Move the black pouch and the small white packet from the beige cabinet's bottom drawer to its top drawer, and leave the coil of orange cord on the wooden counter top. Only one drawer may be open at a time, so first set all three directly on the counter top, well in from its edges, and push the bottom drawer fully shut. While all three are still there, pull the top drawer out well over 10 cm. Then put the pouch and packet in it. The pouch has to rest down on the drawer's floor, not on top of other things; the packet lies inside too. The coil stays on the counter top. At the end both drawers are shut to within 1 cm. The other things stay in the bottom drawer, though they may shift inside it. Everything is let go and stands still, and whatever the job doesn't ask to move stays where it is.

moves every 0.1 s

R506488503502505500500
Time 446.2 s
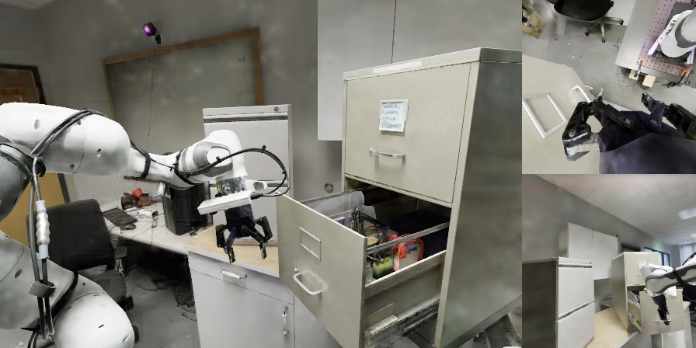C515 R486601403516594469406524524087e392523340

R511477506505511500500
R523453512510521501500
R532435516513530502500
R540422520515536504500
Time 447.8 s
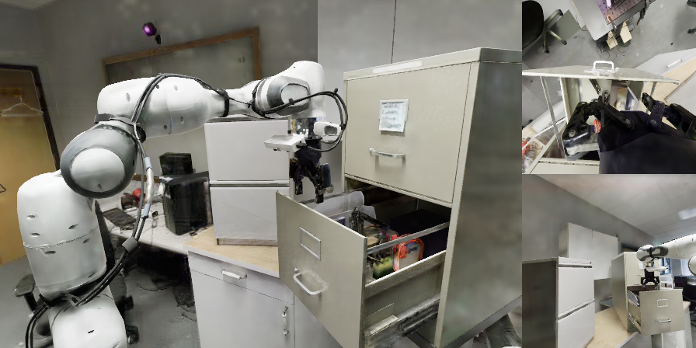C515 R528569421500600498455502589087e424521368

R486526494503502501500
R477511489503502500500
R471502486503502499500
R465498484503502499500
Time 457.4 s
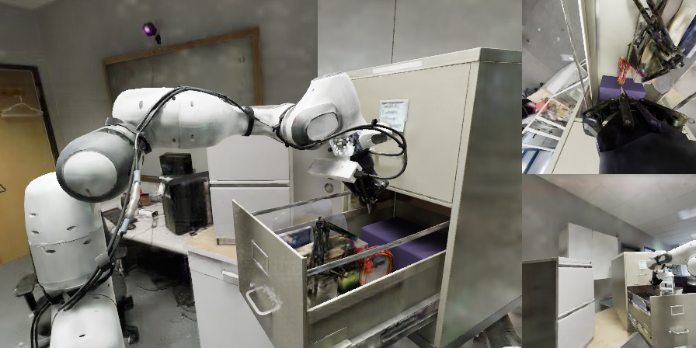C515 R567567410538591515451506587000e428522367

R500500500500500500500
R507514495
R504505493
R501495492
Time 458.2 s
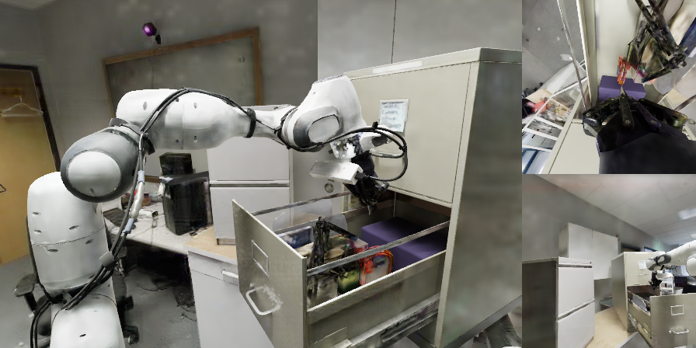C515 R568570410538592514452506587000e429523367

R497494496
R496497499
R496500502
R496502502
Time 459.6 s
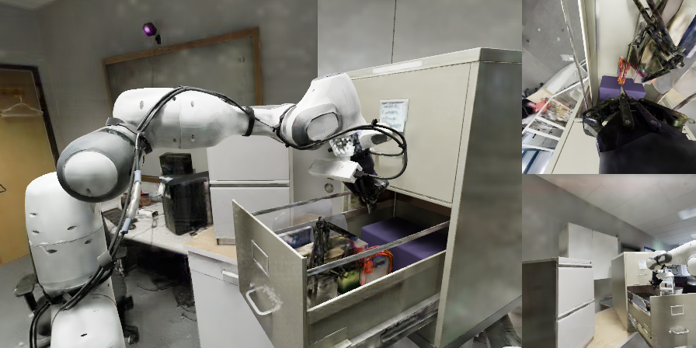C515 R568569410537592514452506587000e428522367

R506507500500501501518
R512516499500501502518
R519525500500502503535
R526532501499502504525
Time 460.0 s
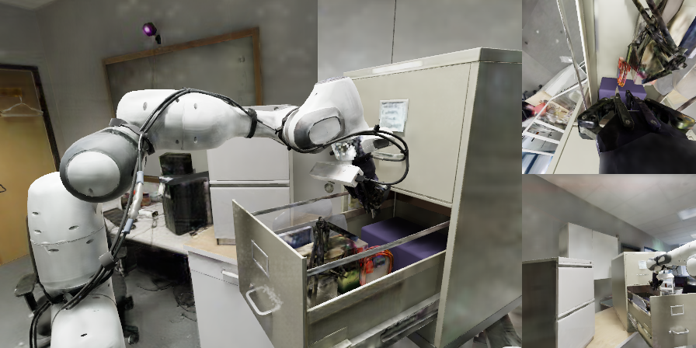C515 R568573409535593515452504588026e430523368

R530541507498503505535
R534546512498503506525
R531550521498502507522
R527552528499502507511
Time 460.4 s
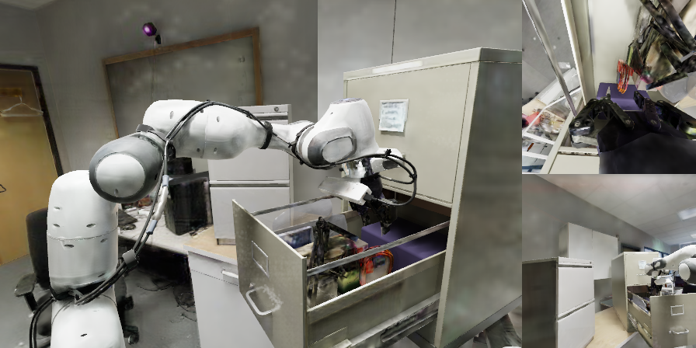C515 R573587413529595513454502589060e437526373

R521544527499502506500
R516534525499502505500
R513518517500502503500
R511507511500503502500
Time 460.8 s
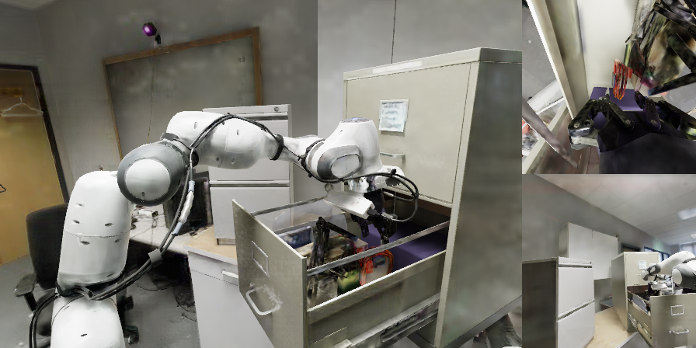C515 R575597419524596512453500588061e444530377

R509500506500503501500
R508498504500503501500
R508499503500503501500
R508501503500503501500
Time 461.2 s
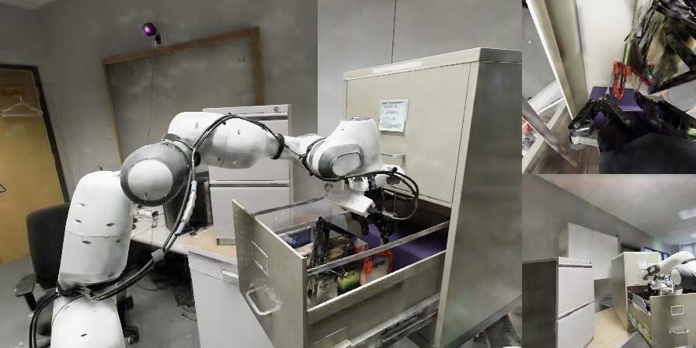C515 R575597420523597512453500588061e444531378

R508502502
R507503501
R505502500
R502500500
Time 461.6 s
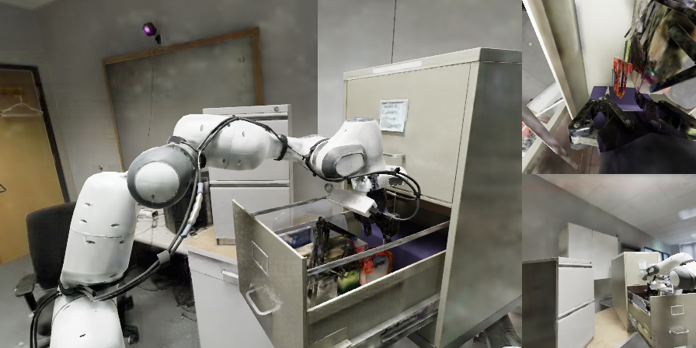C515 R577598420523597511455500589061e446532379

hold
R498498500
R498499500
R498500500
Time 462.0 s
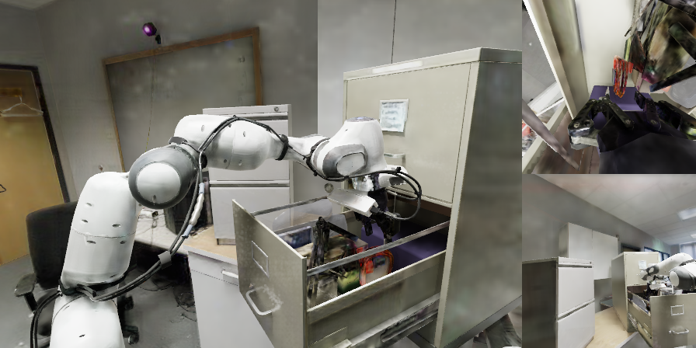C515 R578597420523597511455500589061e447533379

R498500499
R498500499
R498500499
R498500499
R498500499
R498512500
R499525500
R500530501
R503531502
R505527502
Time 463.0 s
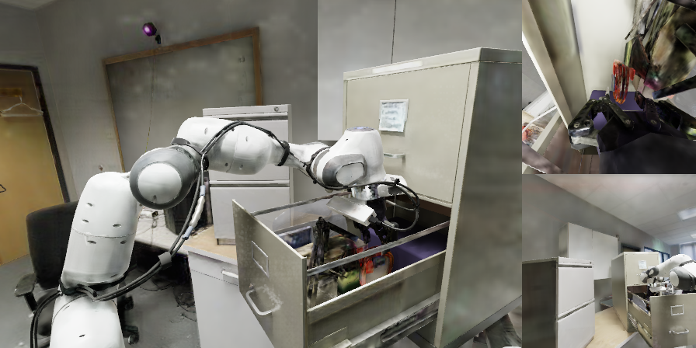C515 R576604420521597511455499589061e447533379

R506524502501499497500
R506516502501499497500
R506510501501499497500
R505505501501499497460
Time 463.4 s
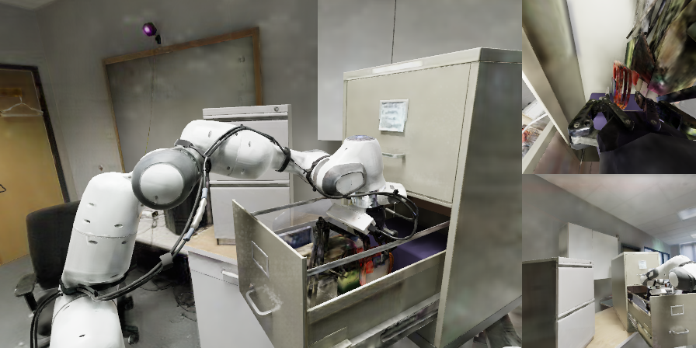C515 R577609420521597511456499590060e448533380

R505503501501499497460
R505503501501499498460
R504502501500499498460
R503502500500499498462
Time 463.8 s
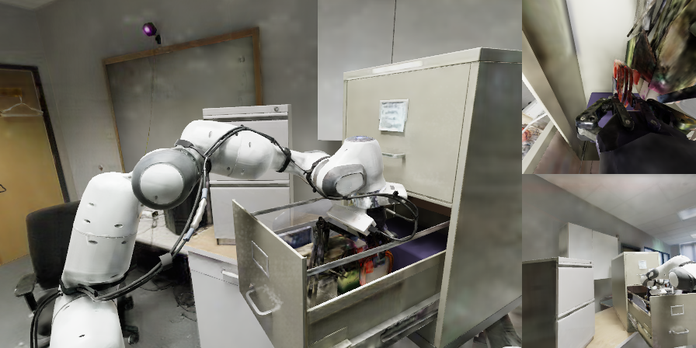C515 R577609420522597512456499590028e448533380

R503502501500498498472
R502502501500498499475
R500503500500499500475
R499503500500499500475
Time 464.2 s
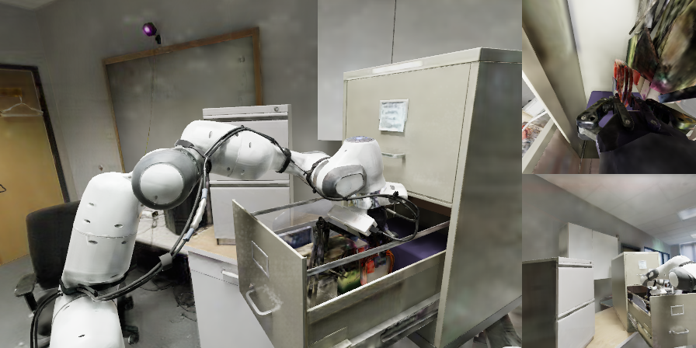C515 R578609420524596512455500589024e448533380

R499502500
R499502500
R499502500
R499502500
R499502500
R499502500
R498489498498499500490
R497476496497499500490
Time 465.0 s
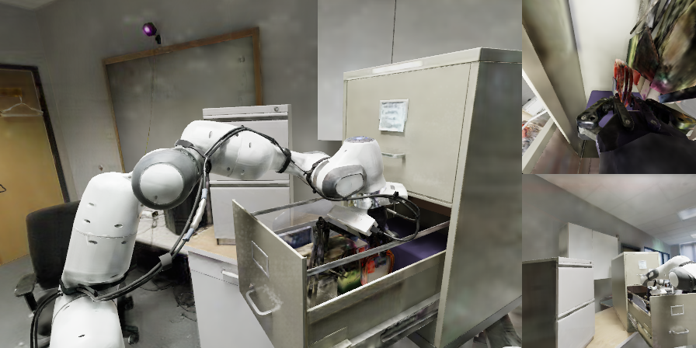C515 R578609420524596512454500589024e447533380

R494468487490494498490
R491460477483491496490
R482439477483492494490
R474421481487494493490
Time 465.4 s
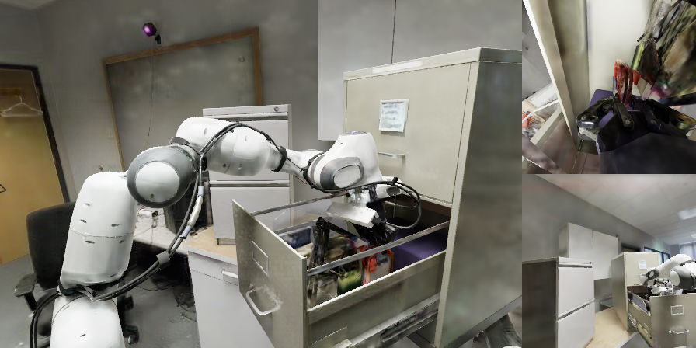C515 R577603417526596504447511584024e445531378

R465404490494499492490
R458394494500503492490
R454391499505508493490
R452393502508510494490
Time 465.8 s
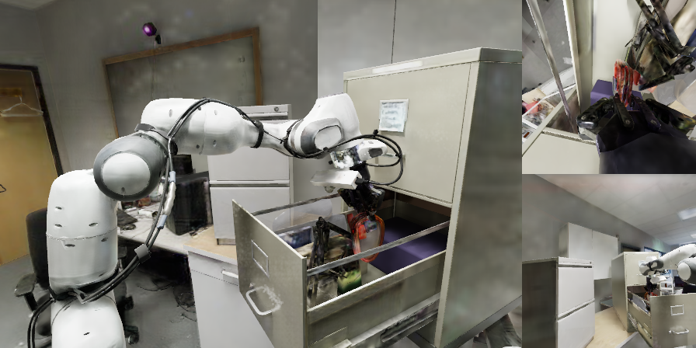C515 R567578420532594507447512584024e434525373

R452398509510511494490
R453402516511511494490
R453410529512510495490
R453416539513508496490
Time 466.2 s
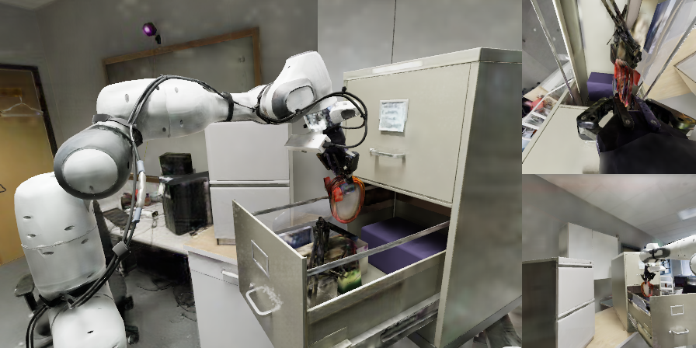C515 R553553428537591517452503588024e423521367

R453430553515506498490
R454441563516505499490
R458462572515503501490
R463477577515502502490
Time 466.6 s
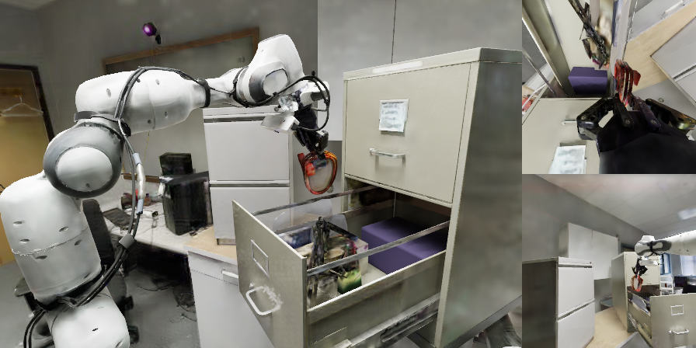C515 R539541449537588530452491587024e419520366

R476500578513502503490
R486518577511502504490
R499538571507502505490
R507550566505503506490
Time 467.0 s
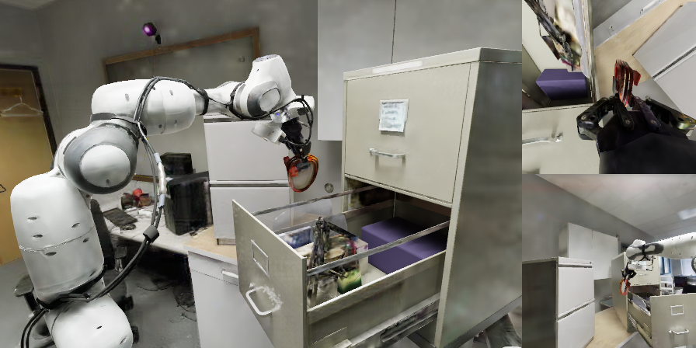C515 R532550472531587539450480584024e421521372

R514558560503503507490
R517560556502503507490
R519561552500503506490
R520560551499504505490
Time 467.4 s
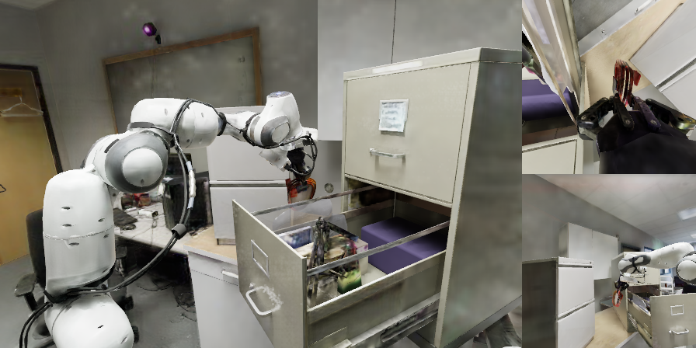C515 R534576488523589538451477584024e430526383

R521560551498505503490
R522560552498506502490
R522562550497507499490
R524563547495508497490
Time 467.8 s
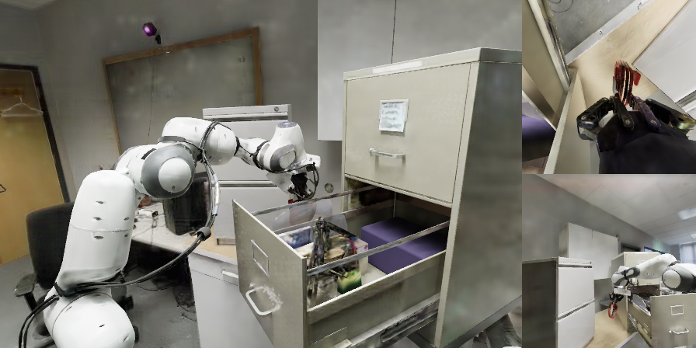C515 R537601500520592535454478586024e438534394

R525566542493511493490
R527567537490513490490
R528562531489514487490
R528557528489513486490
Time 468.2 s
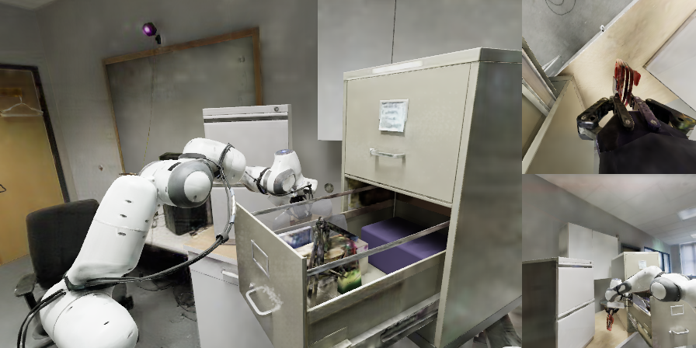C515 R540628509526594524461488591024e443545407

R526538523491511487490
R524522519493509488490
R523507515495508489490
R522498512496506490490
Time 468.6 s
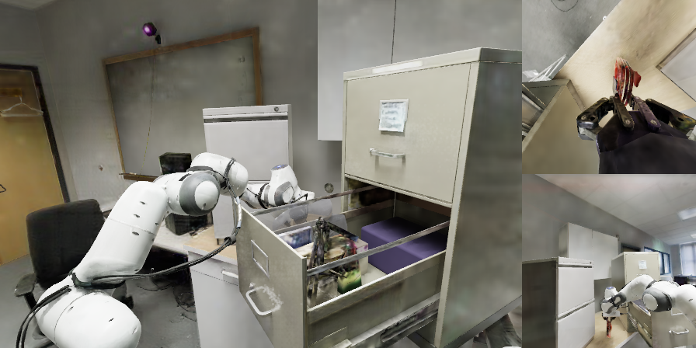C515 R543641513533593517466495594024e445554415

R520500509497505492490
R522504509497505494490
R525505509497504494490
R528507509497504495490
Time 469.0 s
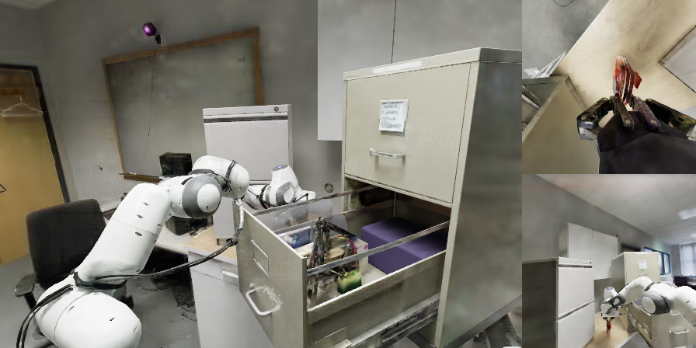C515 R546641515536592517467496594024e446557417

R524507507497504496490
R520507504496504496490
R515507502496504497527
R511506501496503497527
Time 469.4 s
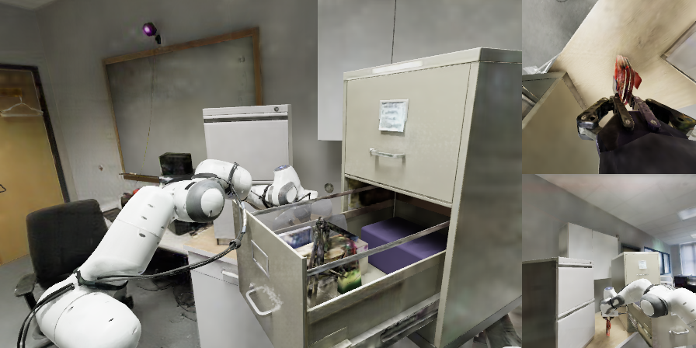C515 R549642516537591516467496594028e447561418

R510507500496503498527
R510503500497503497518
R510494501498503497508
R508485503499502497500
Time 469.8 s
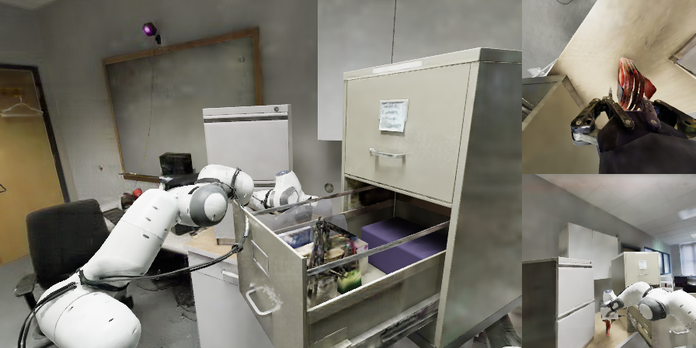C515 R551647515538592513469499595050e448564420

R504482503
R501485503
R499491501
R497498500
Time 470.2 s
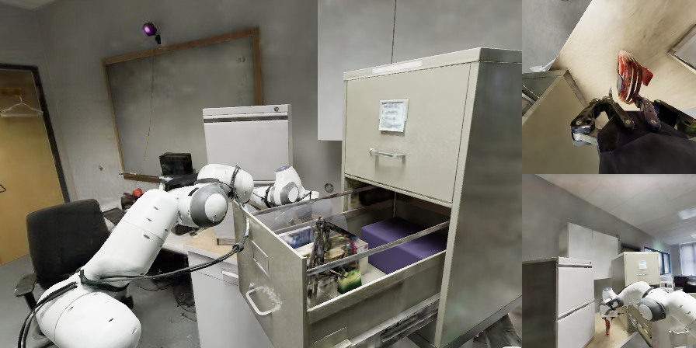C515 R552643516540591513470500595050e449565420

R497501499
R497501498
R497501498
R497501498
R497501498
R497501498
R498501498
R498500498
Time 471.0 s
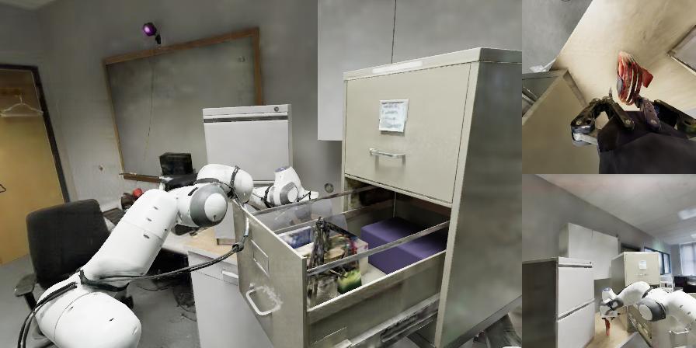C515 R552643516540591512470500595050e448565420

R499499498
R499499499
hold
hold
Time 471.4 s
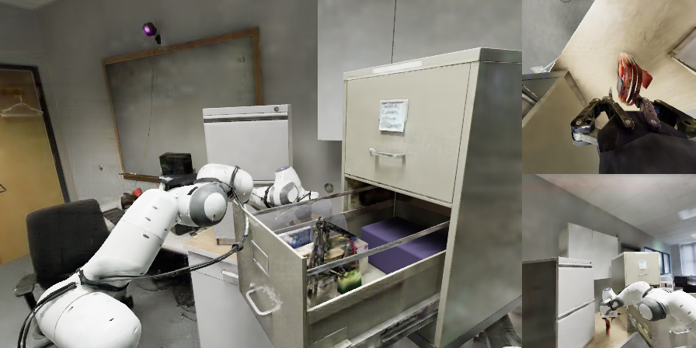C515 R552643516539591512470500595050e448564420

hold
hold
hold
hold
R494484499
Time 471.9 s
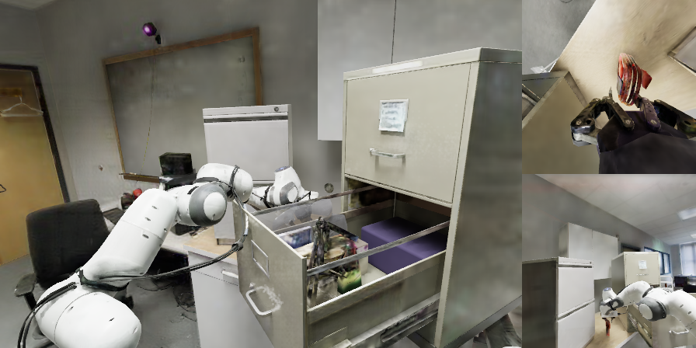C515 R551643516539591512470500595050e448563419

R488468496
R485444484501498502500
R484425470501496504500
R490418453500492507491
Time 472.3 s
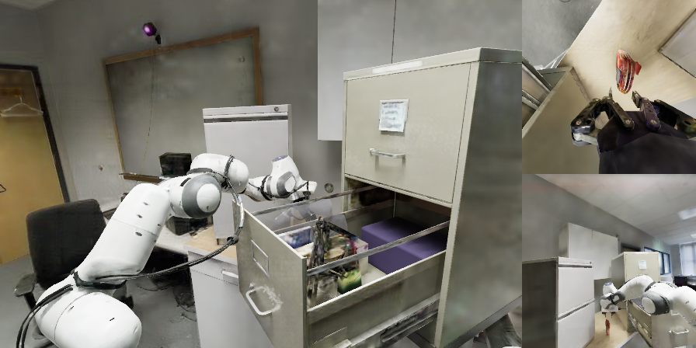C515 R550628513539591514469498595049e445555415

R495417441500489510491
R498422436501487513489
R498426438502485514500
R496429441503485513492
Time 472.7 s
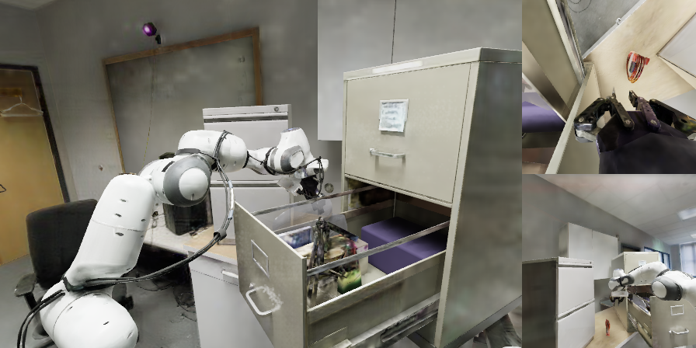C515 R552602494530594517462496592036e443541402

R493430445503486512500
R489430447503488509500
R486429448503489508500
R483430447503491506500
